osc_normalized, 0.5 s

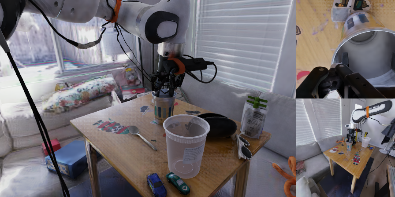R 665 7 114, 5 20 -98, -94 35 2, 59. Camera 133 -449 392, 65 66 -38, 71 -71 -3

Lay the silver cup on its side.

[-0.003, -0.003, -0.059, 0.006, 0.005, 0.009, -0.33]
